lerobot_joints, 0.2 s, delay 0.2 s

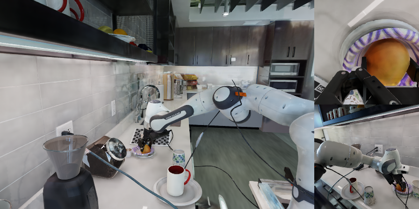R joints 127 -75 -143 -53 -47 133 20, 697 -474 41, 21 -15 -97, 59 81 0, 62. Camera 396 632 575, 20 -96 -20, -98 -20 0
{"j1.pos": 126.5, "j2.pos": -75.3, "j3.pos": -143.3, "j4.pos": -53.1, "j5.pos": -46.9, "j6.pos": 132.6, "j7.pos": 19.8, "grip.pos": 70}

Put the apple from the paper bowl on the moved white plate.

{"j1.pos": 123.0, "j2.pos": -67.1, "j3.pos": -141.9, "j4.pos": -63.1, "j5.pos": -46.8, "j6.pos": 132.7, "j7.pos": 22.4, "grip.pos": 24}
